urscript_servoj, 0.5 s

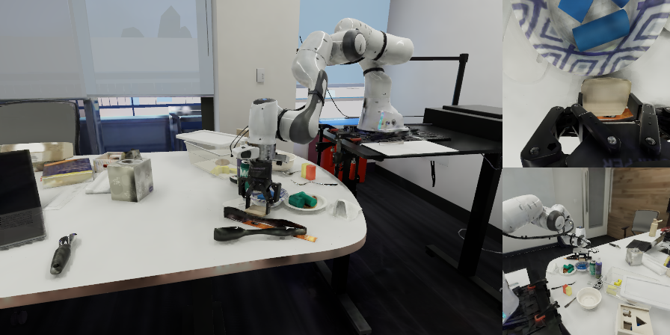R joints 26 76 9 -64 -11 145 -15, 640 408 26, 8 8 -99, -77 64 -1, 69. Camera 854 1323 476, -20 -93 -31, -98 21 0
servoj([0.4502, 1.3259, 0.1502, -1.1228, -0.1929, 2.5367, -0.2580])
rq_move(56)

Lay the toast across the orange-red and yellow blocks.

servoj([0.4441, 0.9008, 0.1142, -1.6165, -0.1378, 2.5854, -0.0303])
rq_move(173)
